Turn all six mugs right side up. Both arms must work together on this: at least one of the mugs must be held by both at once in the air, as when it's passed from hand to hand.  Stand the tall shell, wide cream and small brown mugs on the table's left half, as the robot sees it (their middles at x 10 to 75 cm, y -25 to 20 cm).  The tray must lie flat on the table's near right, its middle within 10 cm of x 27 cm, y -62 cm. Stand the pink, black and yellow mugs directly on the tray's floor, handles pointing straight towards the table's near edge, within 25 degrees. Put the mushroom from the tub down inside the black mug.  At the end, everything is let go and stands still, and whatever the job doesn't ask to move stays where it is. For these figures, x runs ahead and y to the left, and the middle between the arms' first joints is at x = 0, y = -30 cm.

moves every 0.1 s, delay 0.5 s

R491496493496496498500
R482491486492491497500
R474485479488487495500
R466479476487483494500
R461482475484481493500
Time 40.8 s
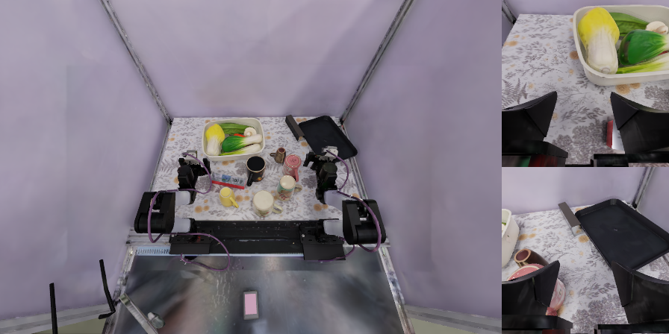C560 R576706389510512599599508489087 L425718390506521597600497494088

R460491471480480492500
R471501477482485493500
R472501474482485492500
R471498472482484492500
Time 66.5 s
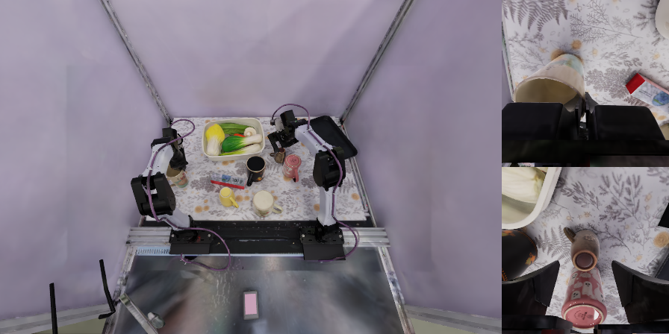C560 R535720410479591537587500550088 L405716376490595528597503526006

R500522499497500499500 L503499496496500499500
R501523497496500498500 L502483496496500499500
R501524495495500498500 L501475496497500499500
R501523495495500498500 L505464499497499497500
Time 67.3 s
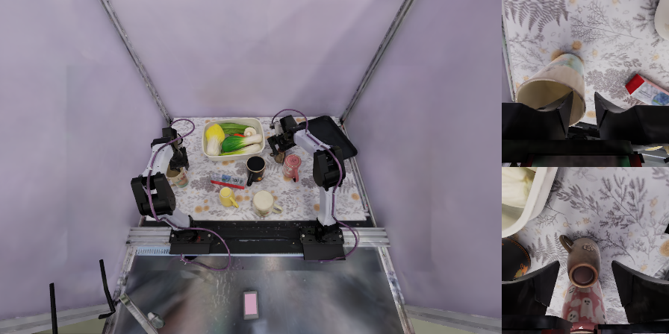C560 R535726412478588541587499550088 L405714376489595529596503526036

R500498500 L545490500490494474500
R500498500 L550491503491494471500
R500498500 L552487505492493470500
R500498500 L553484507494493469500
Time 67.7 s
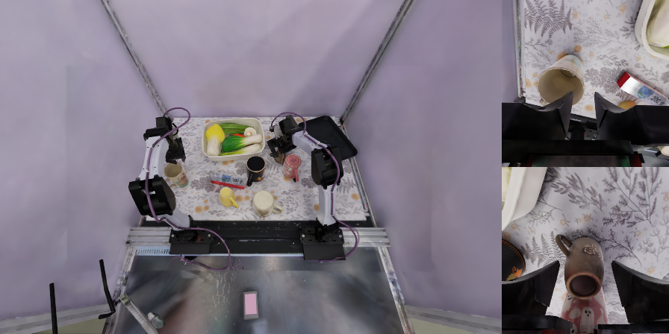C560 R535732410479591537587500550088 L405699379490594534596500528036

R500498500 L554482508494492468500
R500498500 L554482509494492467500
R500498500 L554481510494493467500
R500498500 L555480511495493466500
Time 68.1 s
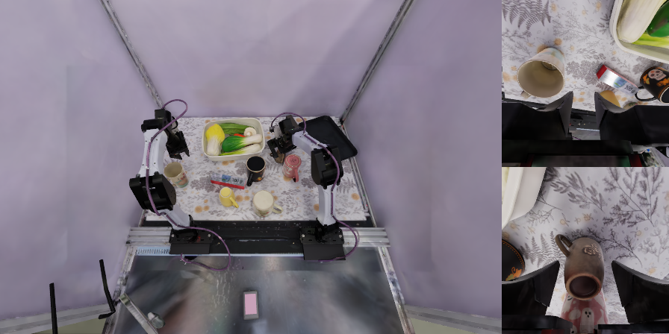C560 R535732410479591537587500550088 L415693382505595531593484534036

R500498500 L555479511495493466500
R499498499 L555477514496493466500
R499498500 L555476517497493466500
R499498500 L554476517498493466500
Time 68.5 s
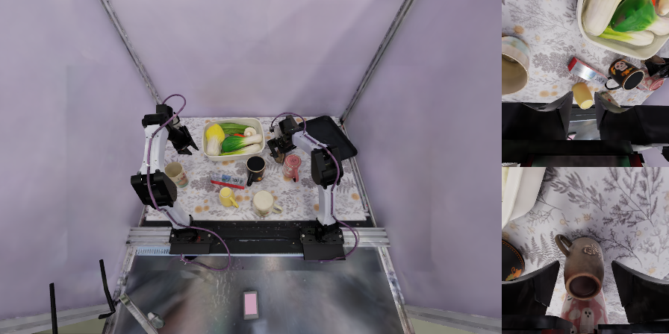C560 R535732410479591537587500550088 L426688384523592533584464540036

R500498500 L541483512497495473500
R500498501 L537482510498496475500
R500498501 L532478508500497477500
R500498501 L532478507501497478500
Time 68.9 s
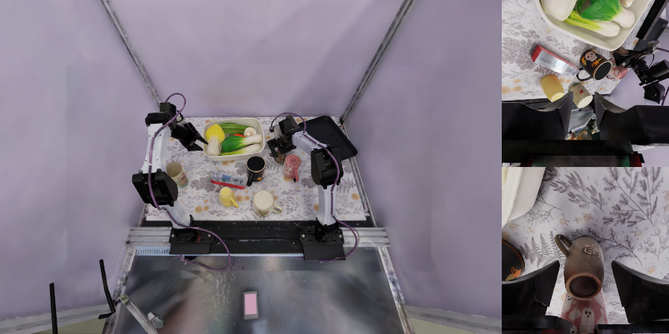C560 R535732410480591537587499550088 L441681388546582534566442548036

R500498501 L529480505501499481500
R500498501 L525481504501499483500
R500498501 L521483504501500485500
R500498501 L518486502501501486500
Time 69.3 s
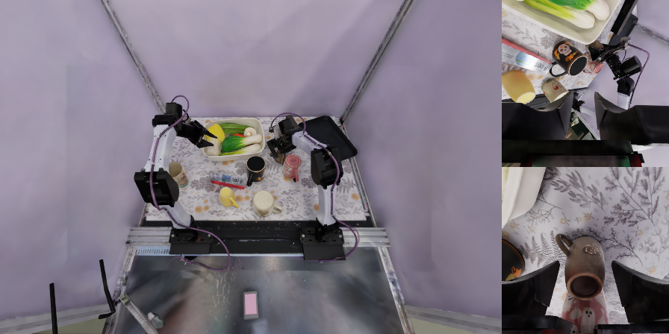C560 R535732410480591536587499550088 L452678392560571537548431554036

R500498501 L517487501501501488500
R500498501 L516487500501502488500
R500498501 L516487499501502489500
L515488498501502489500
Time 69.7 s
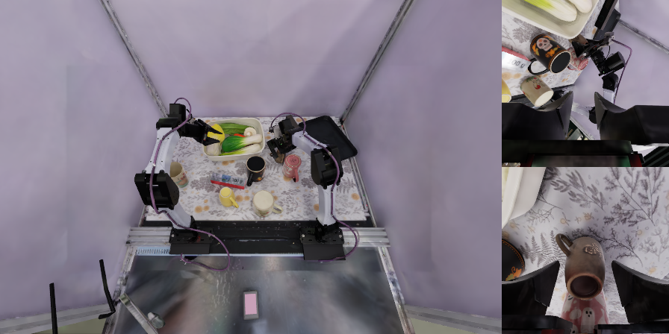C560 R535732410480591536587499550088 L458675394568562540536425556036

R500498501 L512490497500503491500
R500498501 L510492497500503493500
R500498501 L508493497501504495500
L507494496501504495500
